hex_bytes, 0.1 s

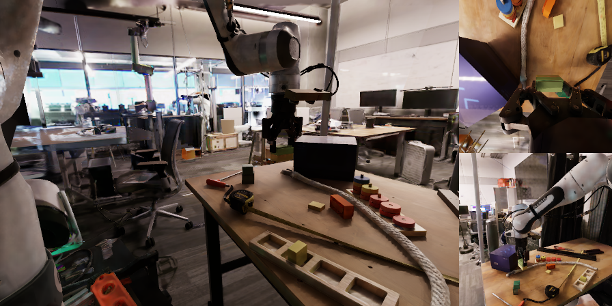R 156 142 684, -2 100 0, -87 -2 -50, 64. Camera 258, -1 21 98, 100 3 0

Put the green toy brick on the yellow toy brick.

8EA8308E88017F66B2B7B
